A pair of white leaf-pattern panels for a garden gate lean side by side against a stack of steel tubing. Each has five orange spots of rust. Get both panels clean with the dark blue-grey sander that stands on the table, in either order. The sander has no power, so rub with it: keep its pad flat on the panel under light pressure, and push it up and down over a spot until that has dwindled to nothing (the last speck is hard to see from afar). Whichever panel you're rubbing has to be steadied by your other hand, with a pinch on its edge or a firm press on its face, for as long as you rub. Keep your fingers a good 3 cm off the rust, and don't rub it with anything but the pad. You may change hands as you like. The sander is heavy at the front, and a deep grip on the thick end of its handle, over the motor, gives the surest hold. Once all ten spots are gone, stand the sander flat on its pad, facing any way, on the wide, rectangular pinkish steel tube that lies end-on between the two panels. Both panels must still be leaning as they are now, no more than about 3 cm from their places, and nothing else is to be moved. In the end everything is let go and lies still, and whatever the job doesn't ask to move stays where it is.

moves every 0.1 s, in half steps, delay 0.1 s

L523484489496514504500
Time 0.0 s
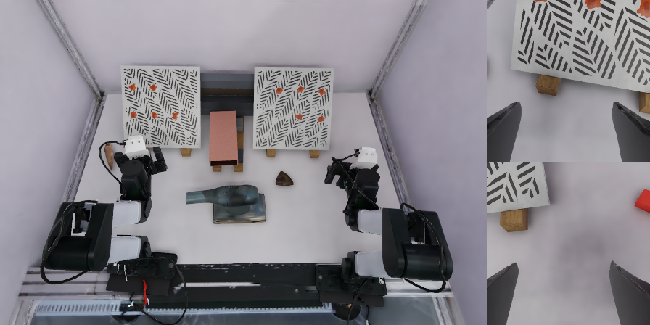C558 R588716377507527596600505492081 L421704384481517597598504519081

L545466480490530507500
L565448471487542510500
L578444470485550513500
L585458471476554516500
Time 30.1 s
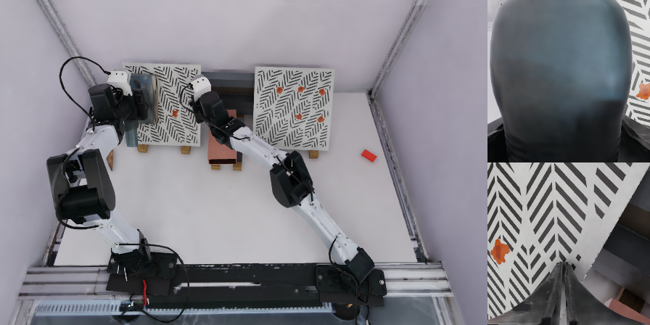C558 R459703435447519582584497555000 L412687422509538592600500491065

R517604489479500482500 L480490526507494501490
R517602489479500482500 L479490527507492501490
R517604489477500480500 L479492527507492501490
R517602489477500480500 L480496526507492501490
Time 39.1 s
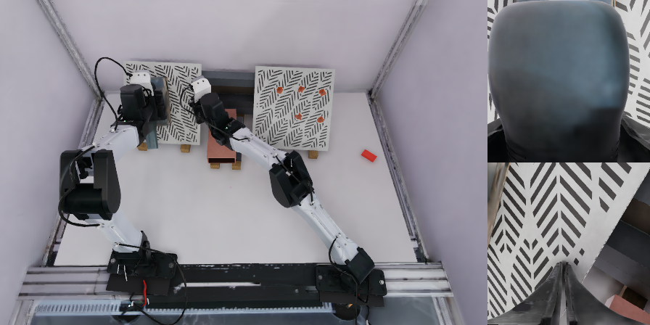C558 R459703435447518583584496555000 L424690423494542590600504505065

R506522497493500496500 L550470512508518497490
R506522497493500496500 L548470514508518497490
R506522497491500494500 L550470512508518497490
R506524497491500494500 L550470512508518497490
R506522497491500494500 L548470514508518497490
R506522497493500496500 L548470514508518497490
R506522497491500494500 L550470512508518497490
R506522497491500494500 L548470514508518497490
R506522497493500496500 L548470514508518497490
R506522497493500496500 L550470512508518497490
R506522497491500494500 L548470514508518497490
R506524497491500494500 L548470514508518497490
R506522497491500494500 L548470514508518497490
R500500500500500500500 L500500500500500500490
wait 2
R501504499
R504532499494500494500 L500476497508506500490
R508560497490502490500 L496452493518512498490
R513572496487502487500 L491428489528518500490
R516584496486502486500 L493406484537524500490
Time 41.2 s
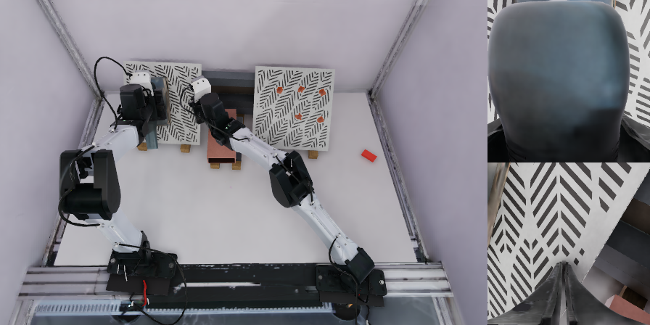C558 R459703435447518583584496555000 L423690423495543590600503503065

R516584496486502486500 L493392459528520503490
R516582496486502486500 L490378436520514503490
R518580496484502485500 L488362421513508504490
R518580496484502485500 L490362439521504504490
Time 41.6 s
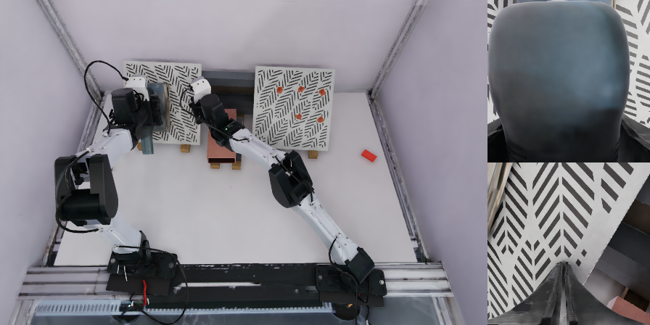C558 R458703435446517583583496555000 L422691417503547588600501496065

R513550499490502490500 L484372442513504504490
R506520500496500496500 L478390445503502506490
R503504503499500499500 L477406444496502504490
R504506501 L471404435490502504490
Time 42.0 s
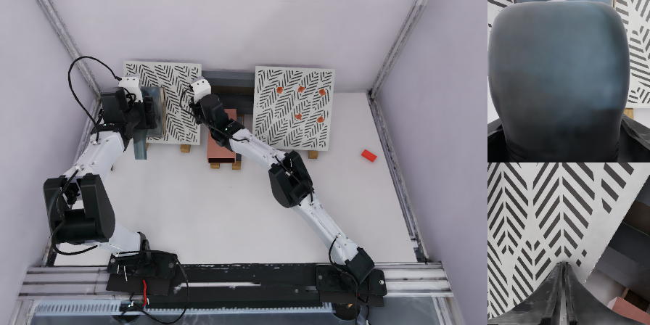C558 R458703435446516583583496555000 L421686407504554584600500495065

R504510501 L474394435493504504490
R504510501 L477388438496504504490
R504510501 L487392456506506506490
R504510501 L491402460507506504490
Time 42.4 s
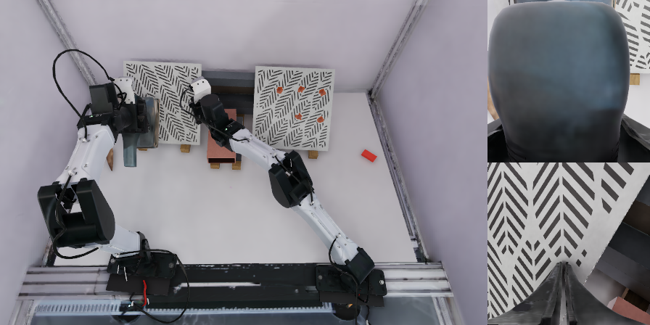C558 R458703435446516583583496555000 L417683399503567574600500496065

R504510501 L496416462506506503490
R504510501 L494424460503506503490
R504510501 L493426462506504503490
R504510501 L491428466506504503490
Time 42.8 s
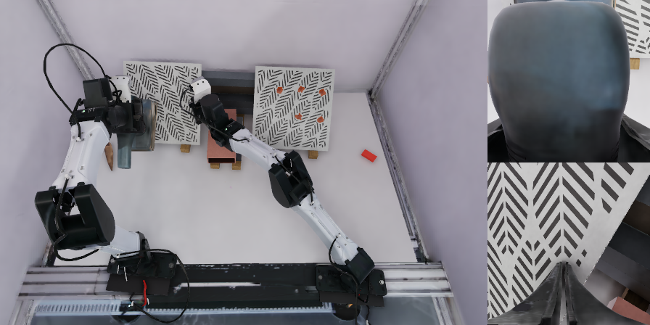C558 R458703435446516583583496555000 L416680395503572569600500495065

R504510501 L494430469507504501490
R504510501 L494430469507504501490
R504510501 L494432472507504501490
R504510501 L497436475510504501490
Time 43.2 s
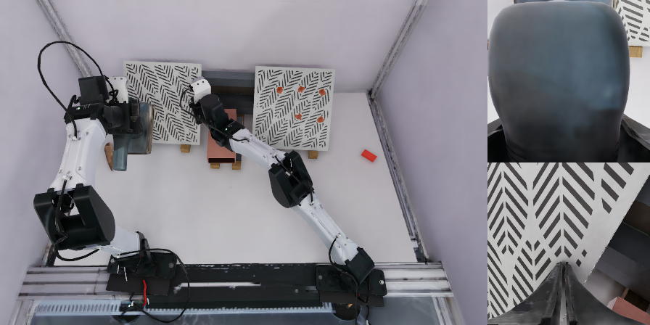C558 R458703435446516583583496555000 L415679392503575566600500495065

R504510501 L498440479510504501490
R504510501 L500444483511504500490
R504510501 L501442484513504501490
R504510501 L501442487514504500490
